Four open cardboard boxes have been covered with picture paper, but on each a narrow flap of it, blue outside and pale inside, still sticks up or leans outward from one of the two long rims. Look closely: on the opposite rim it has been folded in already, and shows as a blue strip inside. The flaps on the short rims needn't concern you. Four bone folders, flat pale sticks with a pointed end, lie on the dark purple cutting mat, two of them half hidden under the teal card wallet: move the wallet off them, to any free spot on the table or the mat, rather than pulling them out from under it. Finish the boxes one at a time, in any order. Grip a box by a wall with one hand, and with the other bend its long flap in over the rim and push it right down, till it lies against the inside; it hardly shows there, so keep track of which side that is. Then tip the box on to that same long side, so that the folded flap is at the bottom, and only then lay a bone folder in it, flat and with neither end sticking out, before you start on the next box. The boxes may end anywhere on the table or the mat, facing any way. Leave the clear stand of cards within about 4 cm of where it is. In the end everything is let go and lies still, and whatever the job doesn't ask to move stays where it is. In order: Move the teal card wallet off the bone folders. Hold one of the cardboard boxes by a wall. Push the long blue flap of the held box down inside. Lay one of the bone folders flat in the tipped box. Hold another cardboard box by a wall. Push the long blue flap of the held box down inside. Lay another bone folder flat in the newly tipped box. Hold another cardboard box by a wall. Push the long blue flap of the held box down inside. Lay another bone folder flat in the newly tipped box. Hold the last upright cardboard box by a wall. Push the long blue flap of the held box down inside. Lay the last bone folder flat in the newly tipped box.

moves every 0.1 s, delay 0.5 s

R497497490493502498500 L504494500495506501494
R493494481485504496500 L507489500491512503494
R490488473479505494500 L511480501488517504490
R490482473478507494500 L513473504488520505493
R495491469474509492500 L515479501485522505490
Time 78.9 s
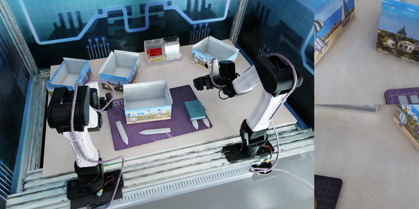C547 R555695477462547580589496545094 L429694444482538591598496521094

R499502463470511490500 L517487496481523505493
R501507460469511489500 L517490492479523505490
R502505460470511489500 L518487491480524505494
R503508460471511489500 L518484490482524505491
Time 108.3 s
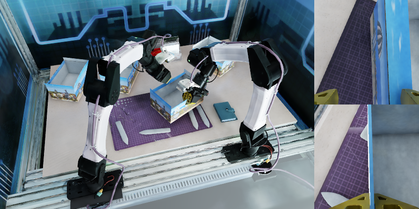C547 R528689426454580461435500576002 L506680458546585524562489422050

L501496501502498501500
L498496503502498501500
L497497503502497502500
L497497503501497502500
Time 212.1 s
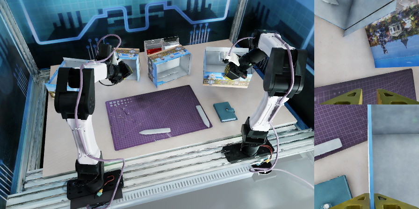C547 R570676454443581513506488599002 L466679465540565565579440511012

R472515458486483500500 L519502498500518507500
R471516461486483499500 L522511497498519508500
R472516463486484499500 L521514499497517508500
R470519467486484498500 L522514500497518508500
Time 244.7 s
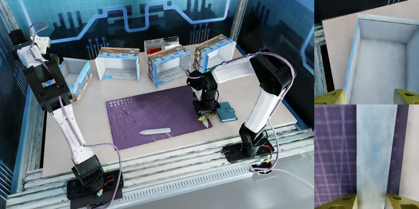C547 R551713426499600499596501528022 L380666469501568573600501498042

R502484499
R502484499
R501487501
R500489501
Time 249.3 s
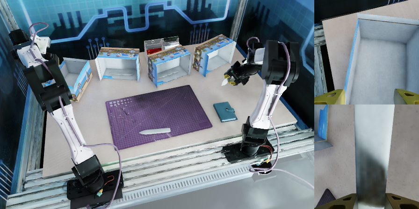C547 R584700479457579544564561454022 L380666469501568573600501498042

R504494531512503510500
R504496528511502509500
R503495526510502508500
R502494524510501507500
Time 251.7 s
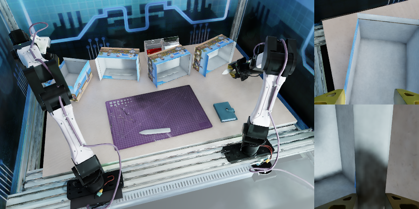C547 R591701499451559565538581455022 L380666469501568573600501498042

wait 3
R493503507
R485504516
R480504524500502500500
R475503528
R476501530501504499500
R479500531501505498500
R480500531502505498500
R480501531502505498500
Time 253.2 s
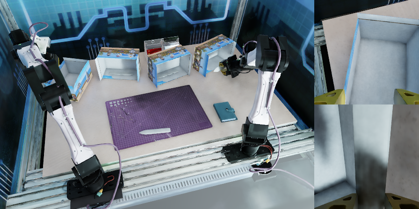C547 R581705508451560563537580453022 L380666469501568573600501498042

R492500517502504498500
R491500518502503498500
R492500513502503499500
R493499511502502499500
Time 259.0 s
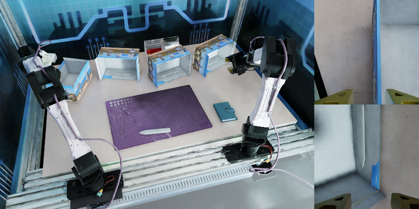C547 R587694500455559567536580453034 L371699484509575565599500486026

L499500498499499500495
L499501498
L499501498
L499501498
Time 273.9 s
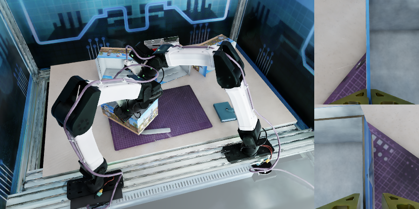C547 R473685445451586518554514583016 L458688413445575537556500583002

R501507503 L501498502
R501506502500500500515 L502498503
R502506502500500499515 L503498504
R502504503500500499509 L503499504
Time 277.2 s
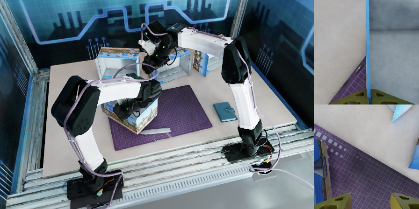C547 R491671462459588525567510574033 L456687415444574537559505581002

R534484502505509504500 L482485517495510508500
R536486500505509504500 L480485518494510510500
R545489499504511502500 L476482521494511511500
R535487500504509502500 L481483519497508510500
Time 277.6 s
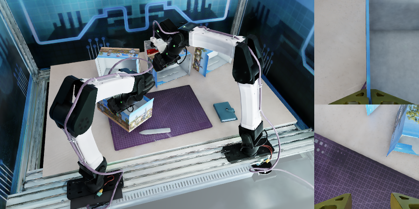C547 R503670465462587531573508568033 L450684418442574534564516575002

R534487500504509503507 L481484519497509511500
R537490498504509503506 L480484520496510512500
R545493497504510502500 L476483523496510513500
R535491498504508502500 L480485520498507511500
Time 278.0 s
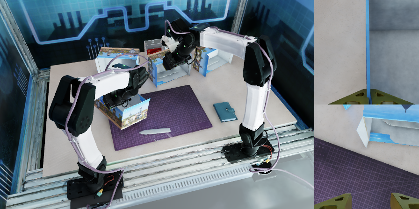C547 R515670466465587536579506561033 L446681422441574533570526566002

R534489499505507502500 L481486521498508512500
R535491498505507501500 L481486522497509513500
R544494497504509501500 L477485524496509514500
R534493497504506501500 L481487522498507512500
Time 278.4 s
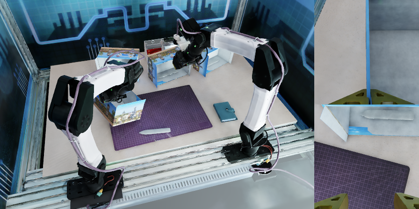C547 R527669467469586541584505554039 L441678425439572533574537557002

R534492497505506501505 L482488522498507513500
R535494497504506500505 L482489523498508513500
R543496496504507500500 L479489525497509515500
R533494496504505500500 L481491522499506512500
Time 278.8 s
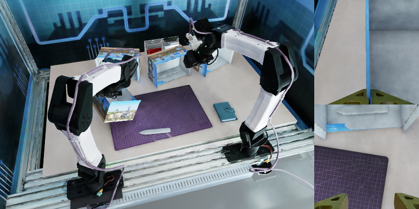C547 R539668468473585545589504545039 L436675429436568536575546547002

R532495495504504500500 L481492521499507513500
R532495495504504500500 L481493521498508514500
R541497495504506500500 L479493522498508516500
R529496495504504501500 L481496517498506513500
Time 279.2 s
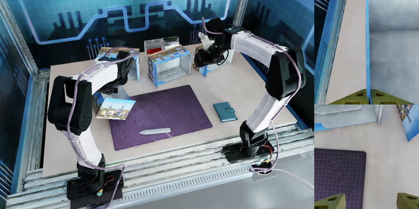C547 R551668469478584549593503537043 L432672433434564539575555537002

R512495494503500502500 L479496519498508516500
R498495495503497502500 L476495522498510519500
R494496494502496503500 L472495525498513522500
R494496494502497503500 L471490527500514523500
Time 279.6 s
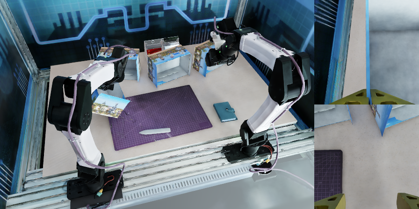C547 R564668470485584553596500528043 L428669439432559543572564528002

R494496494502497503500 L473486528502515524500
R494496494502497503500 L475482529505516524500
R494497495502497503500 L477482529507518524500
R495498497501498502500 L478483530508519523500
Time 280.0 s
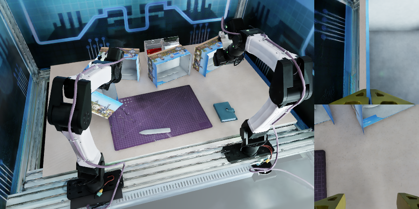C547 R571667470489583554597498523043 L424670443429552548565574515002

R496499498 L480486530509520523500
R498500500 L482489530510521523500
L483494528510522523500
L484494525511523524500
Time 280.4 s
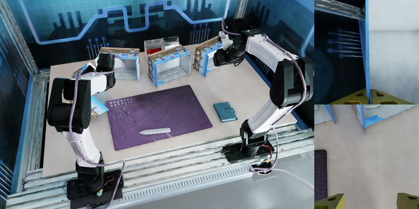C547 R571667469487583555597499524043 L416672448427540555548588500002

L487492523513522522500
L492492519513520520500
L497493515512518517500
L501491510511515513500
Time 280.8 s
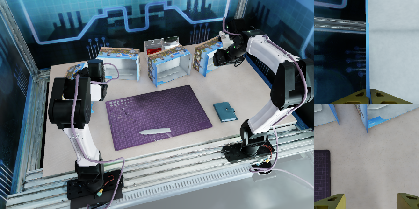C547 R570666469486582555597500525043 L408673454430526567529595493002

L503493505510511509500
L504495502509508506500
L503497501508506504500
L502499499508505503500
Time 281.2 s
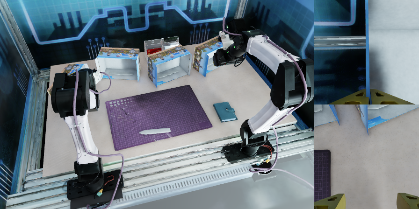C547 R570666469486582555597500525043 L401677459438513577511599493002

L501501499507504503500
L501503498506504502500
L501502498505504502500
L501501497505504502500
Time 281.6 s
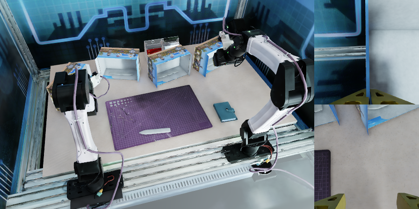C547 R570666469486582555597500525043 L401678461443507582504600495002

L501501497504504501500
L501501497504504501500
L500500497504504501500
L501500497504504501500
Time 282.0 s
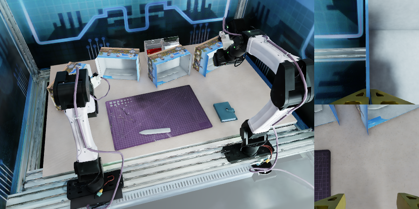C547 R570666469486582555597500525043 L401679462444504583502600497002

L501500497503503501500
L501499499503502501500
L502498500
L501498500
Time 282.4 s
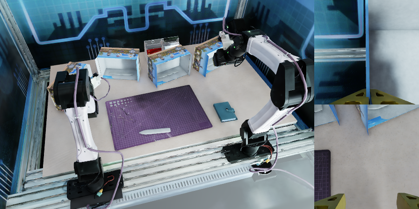C547 R570666469486582555597500525043 L401679462444503583502600498002

L501497500
L500497500
L500497500
L499497500
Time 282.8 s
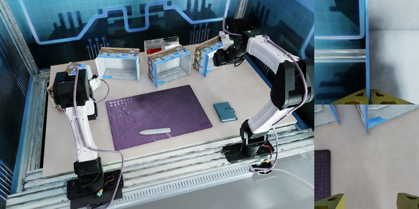C547 R570666469486582555597500525043 L401680461446501584501600500002

L499498500
L499497500501499500540
L499497500501499500540
L499499500500499500540
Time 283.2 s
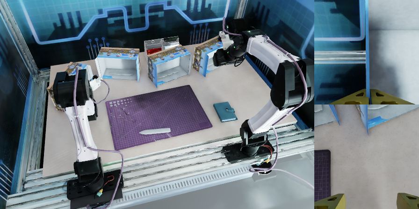C547 R570666469486582555597500525043 L402680461447500585501600500002

L499501500499499500540
L499502500499499500532
L499502500499499500513
hold
hold
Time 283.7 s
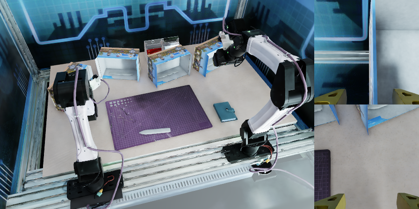C547 R570666469486582555597500525043 L402679461447499585500600502044

hold
L513501497
L526500493
L537498488
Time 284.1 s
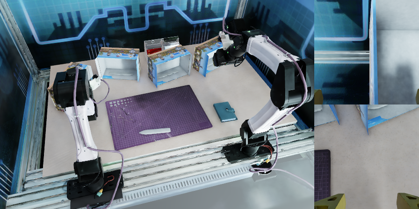C547 R570666469486582555597500525043 L402679461447499585500600502080

L543494484500500499500
L531485484503498499500
L527484482500497498500
L528489479496497497500
L532496477492498496500
L533505475485499494495
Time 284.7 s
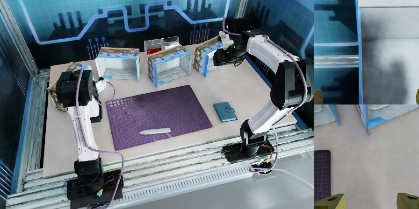C547 R570666469486582555597500525043 L410682460449502586501600498080

L531515473479500492495
L531523470474501491493
L531529467470501491500
L531533467468501491494
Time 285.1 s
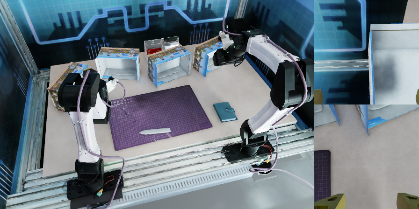C547 R570666469486582555597500525043 L422677456450502587501600498080

L532530468468501491500
L531524467469501491495
L531523464469501492500
L530522462469501492494
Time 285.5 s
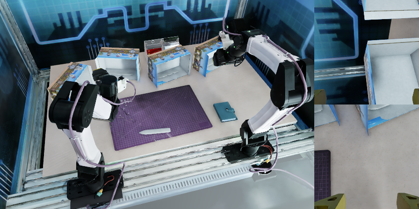C547 R570666469486582555597500525043 L435675450456517588506599484073

L532522460470502492495
L533521459470502491494
L534522458469503491500
L534523458468503492495
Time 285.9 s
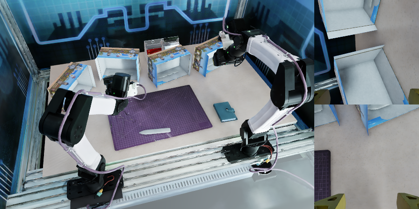C547 R570666469486582555597500525043 L447682444463544582512590458067

L533524457467503492500
L533523456467503492494
L533521455467503492500
L534519454467503493494
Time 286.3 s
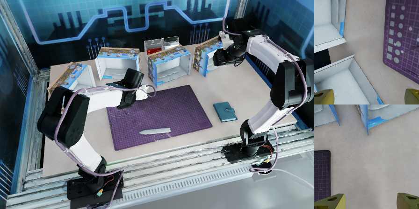C547 R570666469486582555597500525043 L459684436472565571516576437060

L534517453467504493500
L521513461474502496500
L518511462475502496500
L516509463476501497500
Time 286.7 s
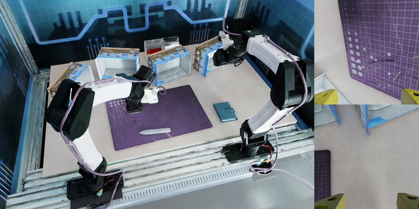C547 R570666469486582555597500525043 L472689429482582554517556419053

L519508465477502497500
L513506469481501498500
L509505470483501499494
L507504472484500499494
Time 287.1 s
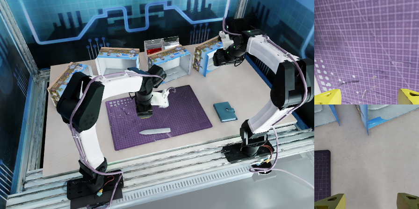C547 R570666469486582555597500525043 L483693422491593535516536408049

L508503474484500499500
L507503475485500500500
L505502475485500500500
L504502475486500501500
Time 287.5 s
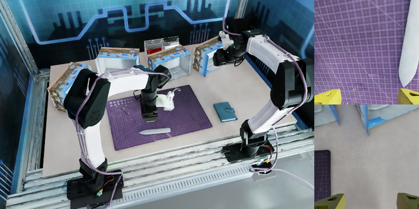C547 R570666469486582555597500525043 L489695418497597522514523404048

L504502475486500501500
L504502476486500501500
L502501477487500501500
L499500479489500502500
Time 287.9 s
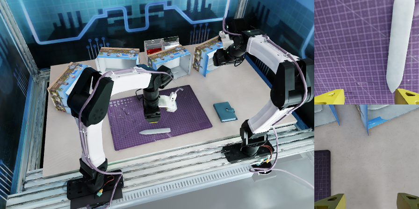C547 R570666469486582555597500525043 L493696415500599515513515402044

L497500480490499503500
L496499481491499503500
L496499481491499503500
L495499482491499503500
